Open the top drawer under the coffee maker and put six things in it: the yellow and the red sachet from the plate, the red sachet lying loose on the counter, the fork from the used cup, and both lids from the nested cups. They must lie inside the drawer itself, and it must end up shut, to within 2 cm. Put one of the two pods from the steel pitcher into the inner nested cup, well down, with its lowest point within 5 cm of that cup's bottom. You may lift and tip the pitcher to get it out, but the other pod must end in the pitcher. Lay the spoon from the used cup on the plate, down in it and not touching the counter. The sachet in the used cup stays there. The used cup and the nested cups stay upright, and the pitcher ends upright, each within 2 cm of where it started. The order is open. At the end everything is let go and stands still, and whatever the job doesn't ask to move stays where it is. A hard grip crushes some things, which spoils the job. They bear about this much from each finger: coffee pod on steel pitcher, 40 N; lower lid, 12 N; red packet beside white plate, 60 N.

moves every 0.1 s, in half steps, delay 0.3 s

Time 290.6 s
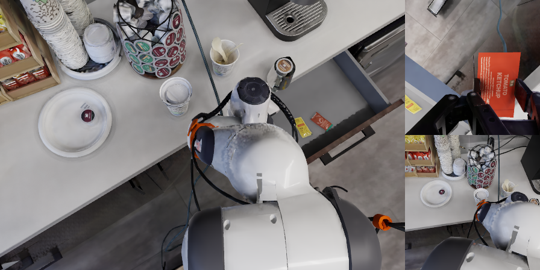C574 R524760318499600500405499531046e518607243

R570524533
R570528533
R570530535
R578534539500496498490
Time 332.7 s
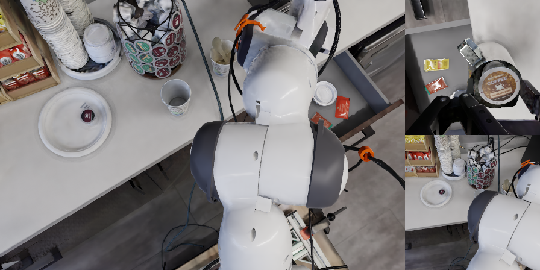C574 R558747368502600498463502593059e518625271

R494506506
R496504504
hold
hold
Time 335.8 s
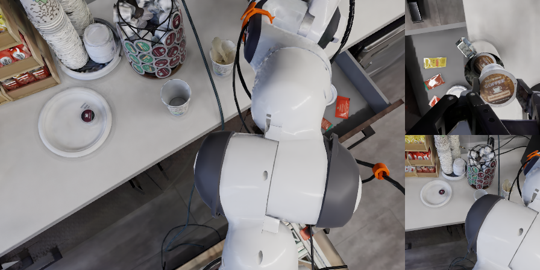C574 R556732369499600501462499593047e520619265

R504498502
hold
R502504502
R500504502
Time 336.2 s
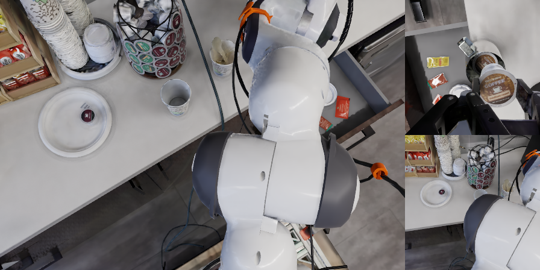C574 R557731369500600500463500593047e519619264

hold
hold
hold
hold
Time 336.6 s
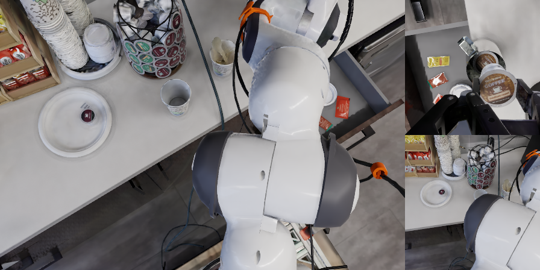C574 R557732369500600499463501593047e519620265

hold
R484484495
R470468492
R445460482
R426454473
R412454462
R407460452
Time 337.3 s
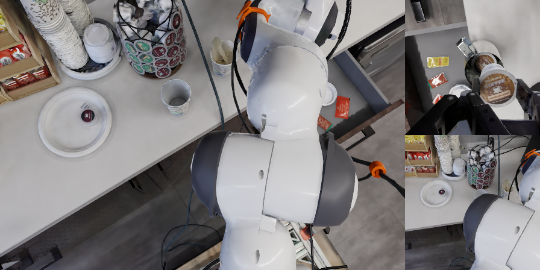C574 R554730369500600499463501593047e518619264

R405466446
R407468444
R433478452
R431480452
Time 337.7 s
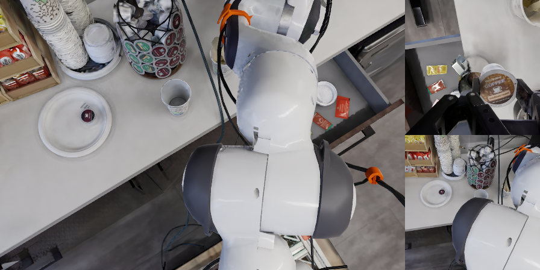C574 R541724368501600499463501593047e516616259

R427484451
R415484449
R431486456
R427488455
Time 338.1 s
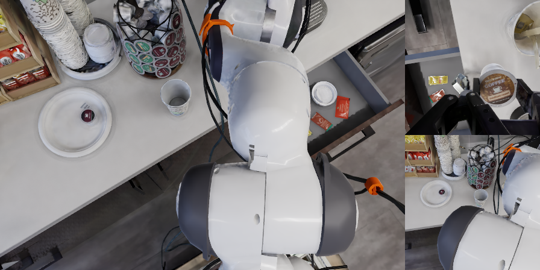C574 R531721364501600499463502593047e515612253

R423488455
R413490452
R430492459
R429494457
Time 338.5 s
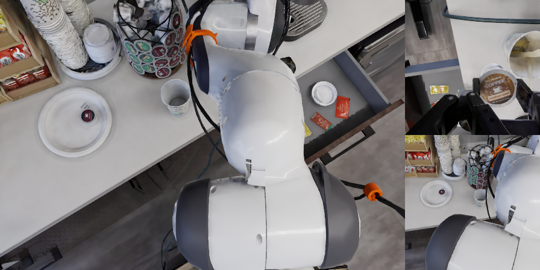C574 R520720360501600498463502593047e514610249

R427496457
R415498454
R432498462
R430502463
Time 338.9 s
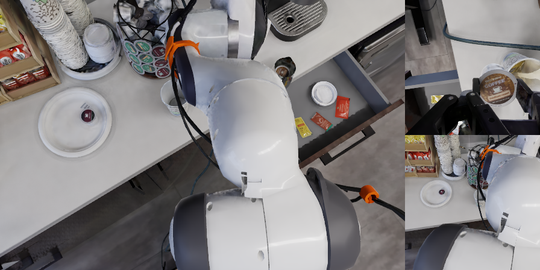C574 R509719356501600498463502593047e514609246

R428504463506498502500
R418508461506498502500
R434506466506498502500
R438506466
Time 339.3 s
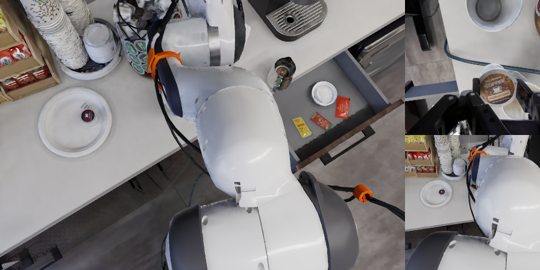C574 R497720352501600497463503593047e512608244

R448506469
R452506471
R456506473
R459504475
